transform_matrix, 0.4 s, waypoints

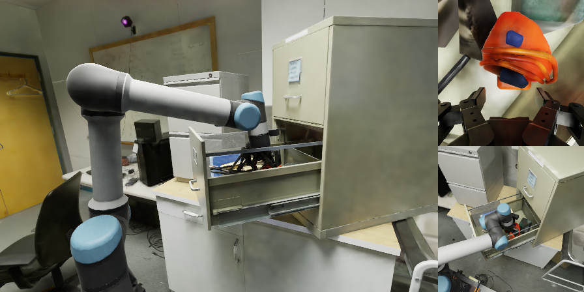R 492 -278 264, 2 -14 -99, -9 -99 14, 67. Camera -228 -553 563, 81 53 -23, 54 -84 -6
matrix: 0.995 -0.093 0.021 0.492 -0.089 -0.986 -0.139 -0.278 0.034 0.137 -0.990 0.264; gripper: 0.067

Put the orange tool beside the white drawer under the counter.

matrix: 0.995 -0.096 0.022 0.495 -0.092 -0.986 -0.136 -0.289 0.035 0.134 -0.990 0.219
